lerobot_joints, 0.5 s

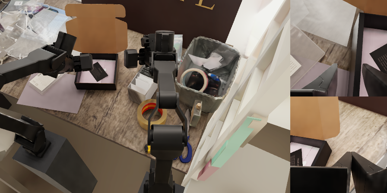R joints 20 101 68 -4 -24 0, 433 4 156, 55 63 -55, 62 -74 -24, 0. L joints -3 76 42 -23 -15 -27, 322 261 84, 53 24 -81, 47 -88 5, 25. Camera -137 -240 882, 47 19 -86, 38 -92 0
{"right_j1.pos": 20.0, "right_j2.pos": 100.8, "right_j3.pos": 67.8, "right_j4.pos": -4.0, "right_j5.pos": -23.8, "right_j6.pos": -0.4, "right_grip.pos": 0, "left_j1.pos": -2.9, "left_j2.pos": 76.3, "left_j3.pos": 42.3, "left_j4.pos": -23.4, "left_j5.pos": -15.5, "left_j6.pos": -27.2, "left_grip.pos": 30}

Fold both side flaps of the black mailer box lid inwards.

{"right_j1.pos": 20.6, "right_j2.pos": 102.5, "right_j3.pos": 69.5, "right_j4.pos": -3.8, "right_j5.pos": -23.4, "right_j6.pos": 0.0, "right_grip.pos": 0, "left_j1.pos": 3.8, "left_j2.pos": 73.5, "left_j3.pos": 41.8, "left_j4.pos": -19.9, "left_j5.pos": -9.2, "left_j6.pos": -19.4, "left_grip.pos": 30}
